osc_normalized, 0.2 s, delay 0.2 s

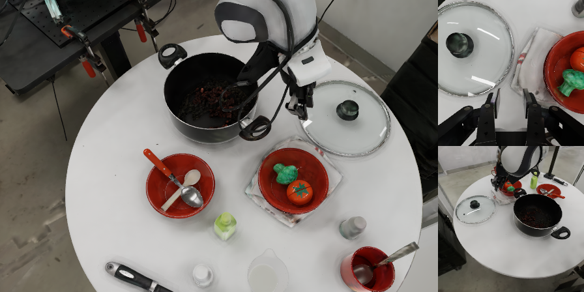R 737 113 136, 31 12 -94, 28 -96 -3, 35. Camera 878 -336 774, -32 34 -89, 74 68 -1

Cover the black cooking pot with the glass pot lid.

[0.020, 0.048, -0.013, -0.005, -0.010, 0.006, 0.22]
